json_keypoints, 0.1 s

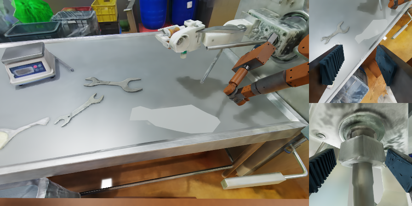R 720 -500 273, 64 -63 45, 63 9 -77, 69. L 385 166 562, 32 -28 -90, -65 -76 0, 46. Base. Camera 60 -1 567, 69 0 -73, 0 -100 0
{"right": {"points": [643.1, -424.5, 219.3, 691.6, -503.9, 307.4, 747.6, -496.0, 238.2]}, "left": {"points": [345.9, 199.1, 670.5, 363.1, 141.0, 561.9, 406.2, 190.7, 562.0]}, "base": [0.0, 0.0, 0.000]}

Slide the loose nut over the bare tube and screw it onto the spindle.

{"right": {"points": [637.6, -425.6, 229.2, 697.0, -503.7, 311.7, 743.9, -497.0, 235.0]}, "left": {"points": [346.0, 199.3, 670.7, 363.1, 140.9, 562.1, 406.6, 191.1, 562.3]}}
